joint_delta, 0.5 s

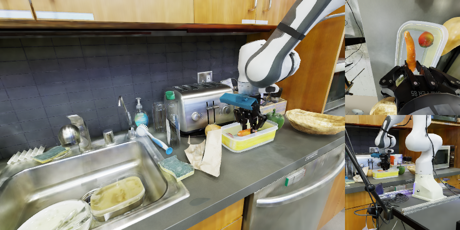R joints -3 10 4 -137 -10 147 96, 498 6 48, -2 -8 -100, 100 5 -2, 33. Camera 80 531 366, 86 -38 -35, -43 -90 -6

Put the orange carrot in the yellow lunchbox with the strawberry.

R501507498491498528506467
